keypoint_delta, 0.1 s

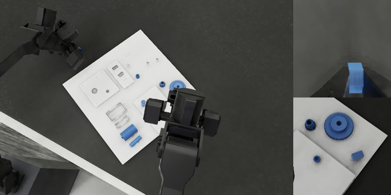R 94 670 175, 15 79 59, 97 -2 -22, 86. L -275 855 460, 38 87 31, 63 0 -78, 7. Camera 897, -1 96 29, 100 1 0

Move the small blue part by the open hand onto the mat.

R473539551477522455481524477 L500500500495500505504500495
